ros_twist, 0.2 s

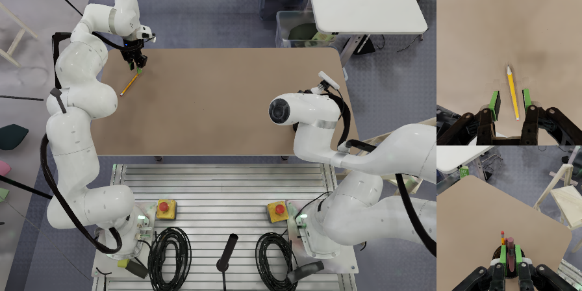R 379 -362 215, 48 -60 -64, -78 -62 0, 9. L 693 414 40, -28 14 -95, -47 -88 1, 34. Camera -146 5 1041, 40 1 -92, 0 -100 -1

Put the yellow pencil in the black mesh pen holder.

right_twist: {linear: {x: 0.003, y: -0.006, z: -0.150}, angular: {x: 0.00, y: 0.00, z: 0.00}}
right_gripper: {position: 0.000}
left_twist: {linear: {x: -0.004, y: 0.000, z: -0.077}, angular: {x: 0.00, y: 0.00, z: 0.00}}
left_gripper: {position: 0.028}
